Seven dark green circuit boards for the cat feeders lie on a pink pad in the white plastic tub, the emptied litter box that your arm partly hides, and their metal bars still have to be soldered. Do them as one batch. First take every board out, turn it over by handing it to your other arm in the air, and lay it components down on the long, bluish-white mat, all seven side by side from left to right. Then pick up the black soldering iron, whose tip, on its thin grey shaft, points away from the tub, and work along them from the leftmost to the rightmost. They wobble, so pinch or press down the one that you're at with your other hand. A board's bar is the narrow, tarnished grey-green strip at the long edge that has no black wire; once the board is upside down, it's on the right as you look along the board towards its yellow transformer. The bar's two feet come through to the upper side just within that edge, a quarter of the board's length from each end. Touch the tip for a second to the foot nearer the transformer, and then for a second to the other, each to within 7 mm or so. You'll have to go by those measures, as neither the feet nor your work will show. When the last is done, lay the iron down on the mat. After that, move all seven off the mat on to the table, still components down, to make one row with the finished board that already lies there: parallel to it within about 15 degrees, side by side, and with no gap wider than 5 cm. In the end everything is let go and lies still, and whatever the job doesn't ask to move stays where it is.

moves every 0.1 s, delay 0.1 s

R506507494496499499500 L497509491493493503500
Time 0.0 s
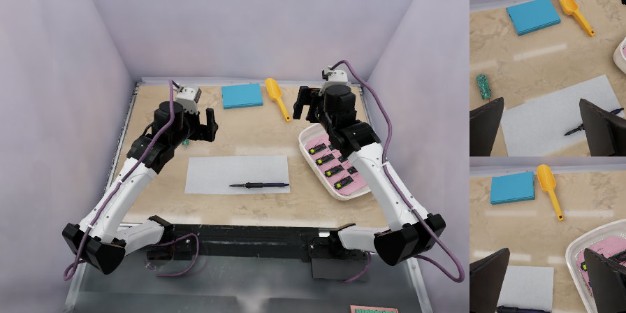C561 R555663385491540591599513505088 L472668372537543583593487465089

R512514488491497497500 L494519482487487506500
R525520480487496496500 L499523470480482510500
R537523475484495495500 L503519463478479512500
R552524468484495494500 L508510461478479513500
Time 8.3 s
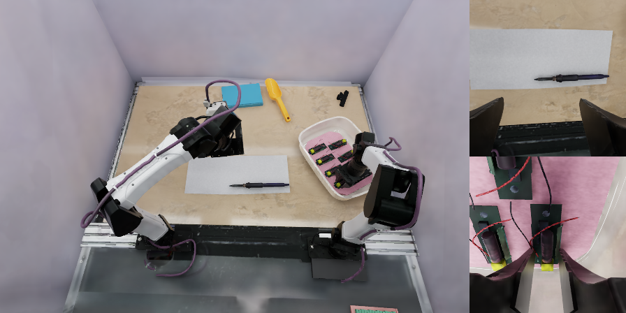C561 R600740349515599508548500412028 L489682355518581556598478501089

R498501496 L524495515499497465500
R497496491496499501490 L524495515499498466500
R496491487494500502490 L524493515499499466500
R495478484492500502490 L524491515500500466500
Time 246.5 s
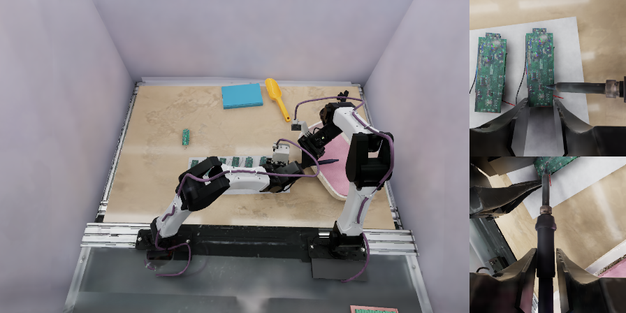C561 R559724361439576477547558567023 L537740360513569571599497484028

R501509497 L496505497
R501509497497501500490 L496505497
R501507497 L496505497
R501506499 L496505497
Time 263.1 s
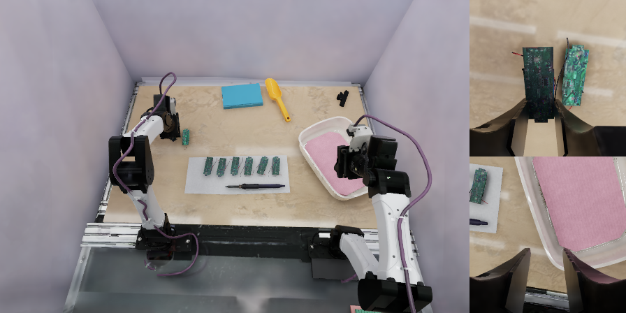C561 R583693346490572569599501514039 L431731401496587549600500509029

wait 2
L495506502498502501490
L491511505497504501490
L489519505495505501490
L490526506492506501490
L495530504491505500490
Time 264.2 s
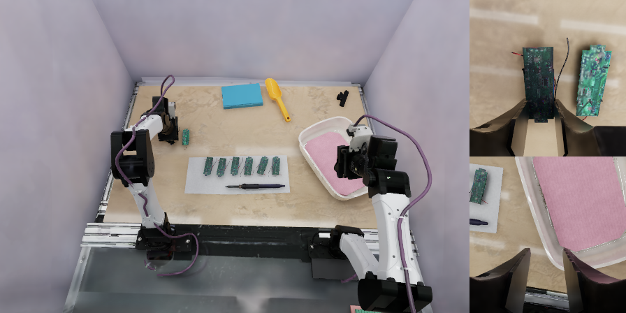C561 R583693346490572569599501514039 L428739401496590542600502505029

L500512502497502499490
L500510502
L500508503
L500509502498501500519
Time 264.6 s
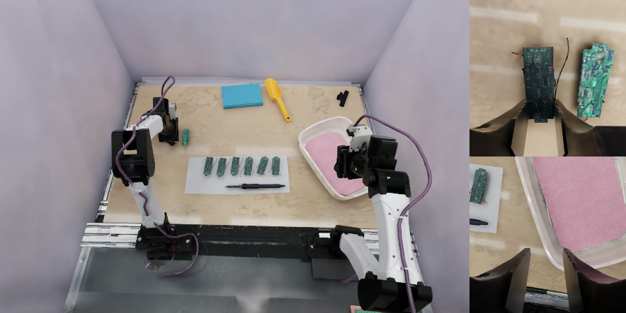C561 R583693346490572569599501514039 L428740401497591542600502504028

L500509503498501500519
L500507502498501500517
L500504503
L500502502
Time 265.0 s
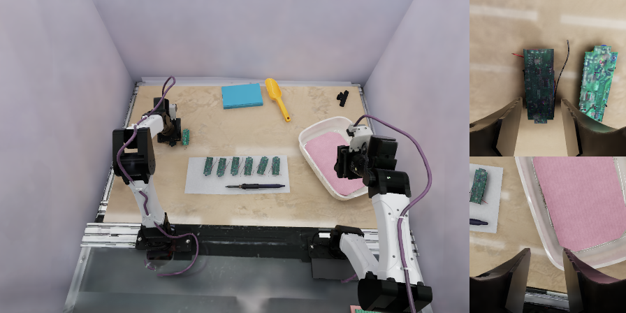C561 R583693346490572569599501514039 L428742401497591540600502503046

hold
hold
hold
L500502499
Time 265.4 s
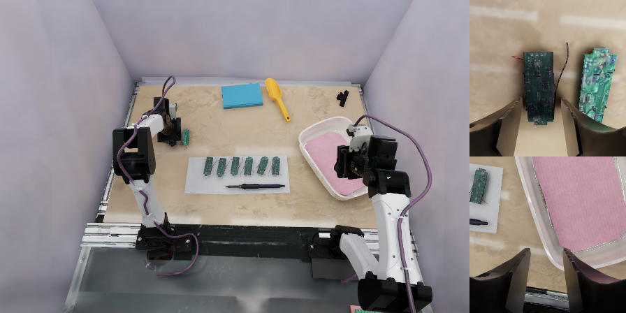C561 R583693346490572569599501514039 L428742402497591540600502503046

L500496500501500500500
L500491502503500500500
L500481504505500500500
L500472506508500500500
L501461502506499500509
L502451498505498500509
L516448488505498500506
L531452479506499500500
L546465464505500499500
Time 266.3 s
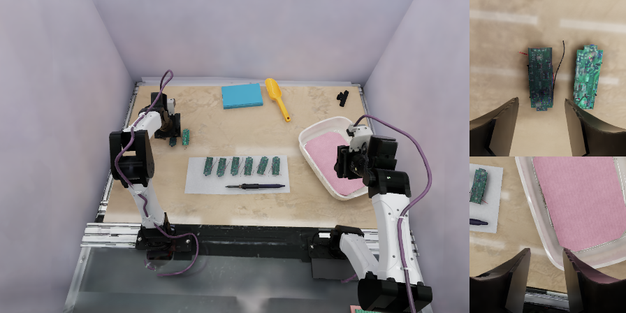C561 R583693346490572569599501514039 L428732402498590544600501503054

L559480451504502498500
L560493443501502498500
L556497444501501499500
L554494450503501499500
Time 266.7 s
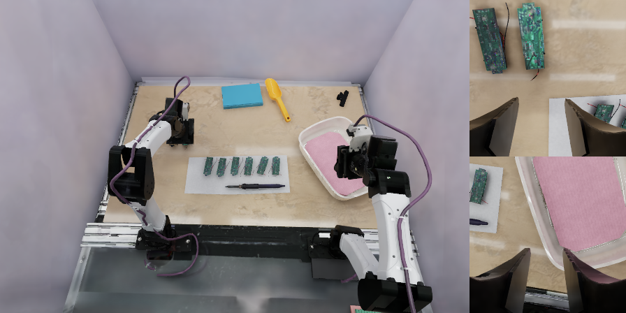C561 R583693346490572569599501514039 L449726386504589545600499494054

L554493452504500499500
L549497459505501498500
L544503465506501498500
L527515476505500498500
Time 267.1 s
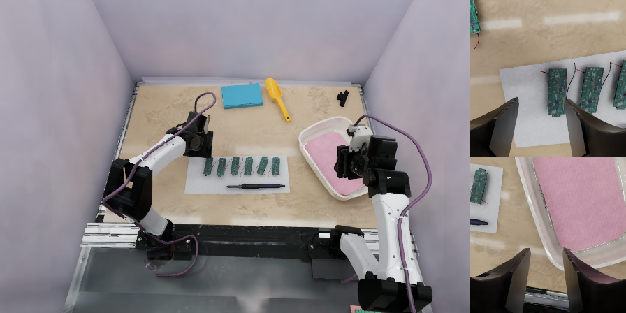C561 R583693346490572569599501514039 L466726372509588546599497485054

L514523487505499499500
L503521494504497499500
L498516497503496500500
L499510499503497501500
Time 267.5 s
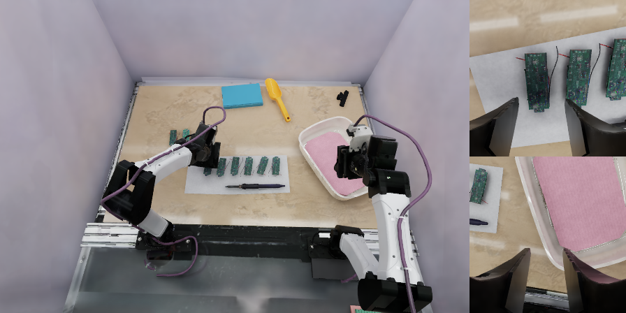C561 R583693346490572569599501514039 L469732368511588546599497483054

L499507499502497501500
L499505498502497501500
L499504498502497501500
L499503497502497501500
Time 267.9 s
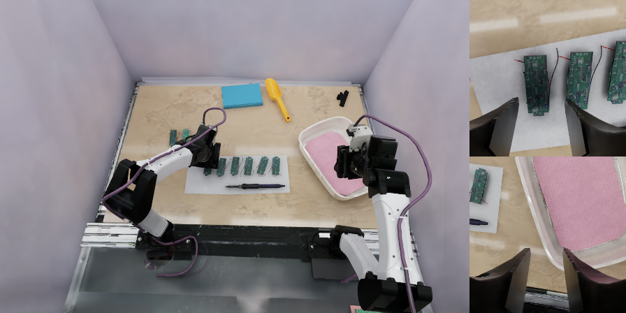C561 R583693346490572569599501514039 L469733368511588546599497483054

L499503497502497501500
L498503497
hold
L499498501
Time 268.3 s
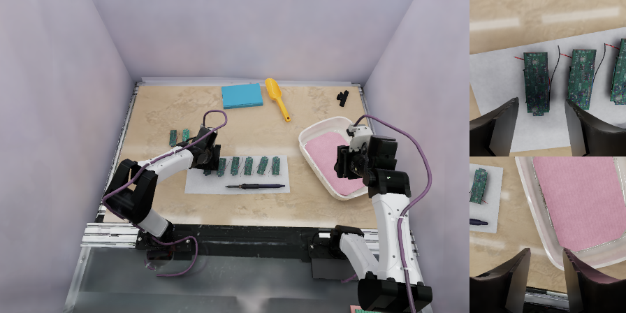C561 R583693346490572569599501514039 L469734367509588546599498485054

L500496502
L501496501
L501497500
L501497500
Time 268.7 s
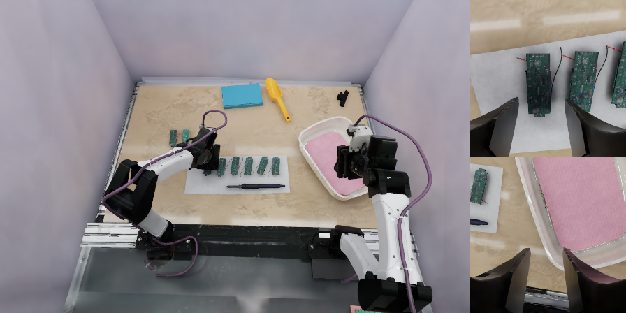C561 R583693346490572569599501514039 L469734367508588548599498486054

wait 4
L499507497497501501500
L499513495496502502500
L498519494494502503500
L497525492492502504500
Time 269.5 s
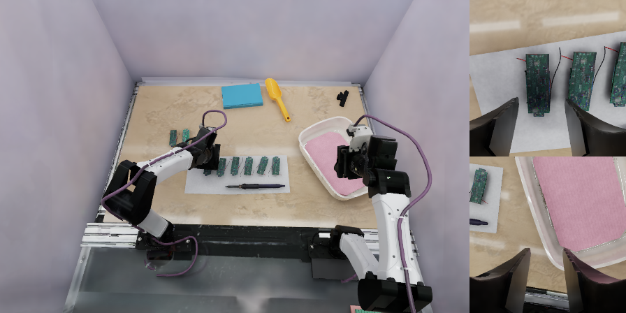C561 R583693346490572569599501514039 L469734367508587548599498486054

L497525491492502504500
L498521492493502504500
L499515494495502502500
L500512496496502502500
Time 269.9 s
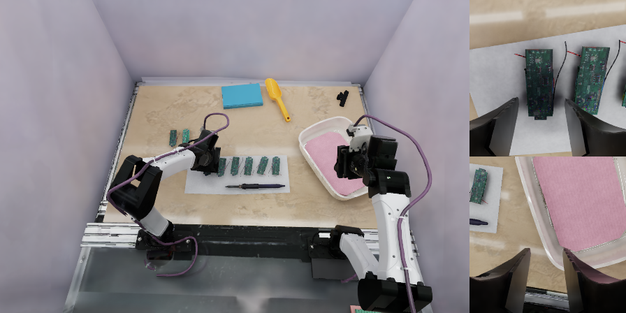C561 R583693346490572569599501514039 L468739365505590543599501486054

L499510497497501501500
L499509497497501501500
L500508497497501501500
L499508497497501501500
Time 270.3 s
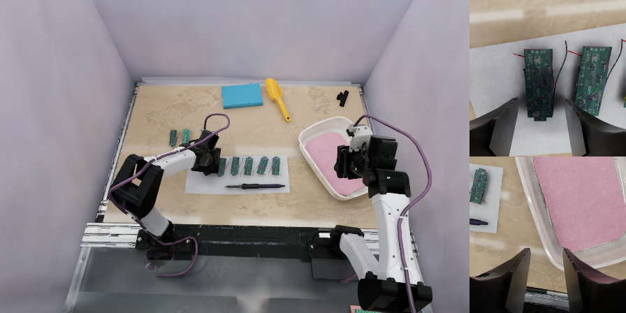C561 R583693346490572569599501514039 L468740365505590542599501486054

L499508497497501501500
L500507497497501501500
L500504498
hold
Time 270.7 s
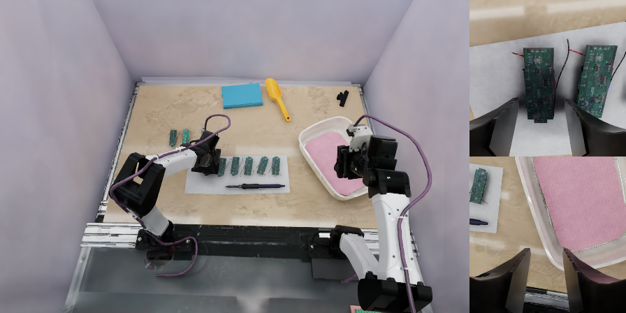C561 R583693346490572569599501514039 L468741365504591541599502486054

hold
hold
L500501499499501500460
L500501499499501500460
L498501499499501501470
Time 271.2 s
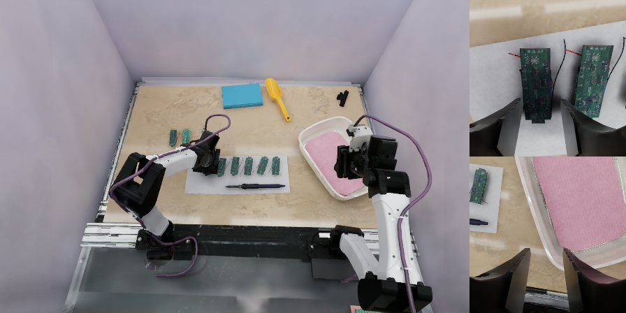C561 R583693346490572569599501514039 L468741365505591541599501485028

L498501499499500501487
L498501499499500501487
L498501499499500501487
L498501499
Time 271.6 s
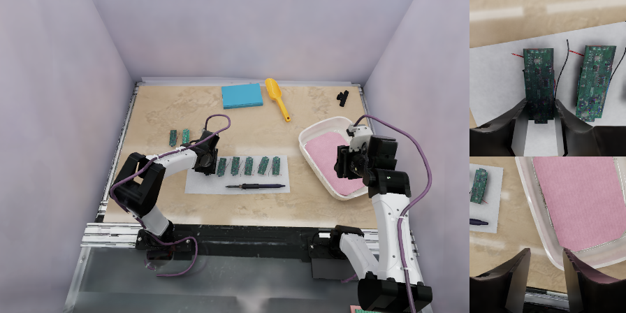C561 R583693346490572569599501514039 L468741365505591541599501485028

L498501499
L496498495498500502490
L494495491496500503490
L494482491496500503490
L494469490495500503490
L483458505498500501490
L474450523503500498490
L456457541506498497490
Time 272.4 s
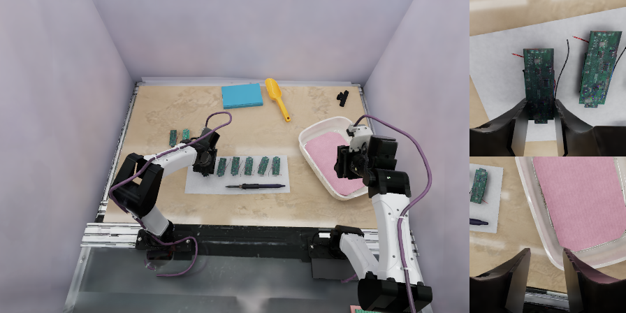C561 R583694346490572569599501514039 L465735365503593535599503484028

L441469550507496497490
L435481549505497499490
L435488547504498499490
L437491548503498499490
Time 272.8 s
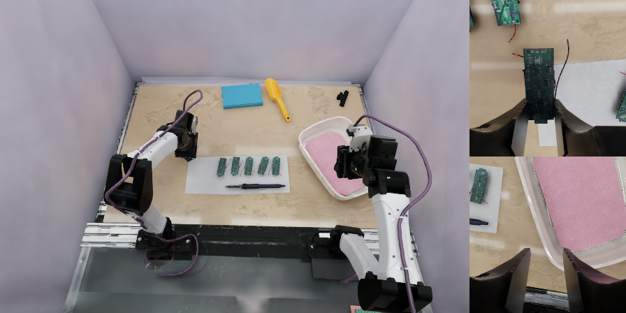C561 R583694346490572569599501514039 L445731379500592538600503494028

L437489549504498499490
L437486552506497499490
L439485552506498499490
L449495545507498499490
